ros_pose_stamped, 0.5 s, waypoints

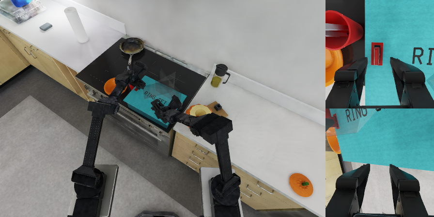R 435 45 159, 53 40 -75, -51 -55 -66, 31. L 630 179 132, 33 -7 -94, -46 -88 -9, 37. Camera -99 -23 1082, 51 2 -86, 5 -100 1
right_pose: {position: {x: 0.4350, y: 0.0453, z: 0.1589}, orientation: {x: -0.862, y: 0.361, z: -0.178, w: 0.307}}
right_gripper: {position: 0.0310}
left_pose: {position: {x: 0.6304, y: 0.1791, z: 0.1323}, orientation: {x: -0.955, y: 0.243, z: -0.173, w: 0.005}}
left_gripper: {position: 0.0371}

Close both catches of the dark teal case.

right_pose: {position: {x: 0.4573, y: -0.0037, z: 0.1689}, orientation: {x: -0.921, y: 0.316, z: -0.098, w: 0.205}}
right_gripper: {position: 0.0322}
left_pose: {position: {x: 0.6385, y: 0.1774, z: 0.1423}, orientation: {x: -0.952, y: 0.243, z: -0.188, w: 0.008}}
left_gripper: {position: 0.0364}
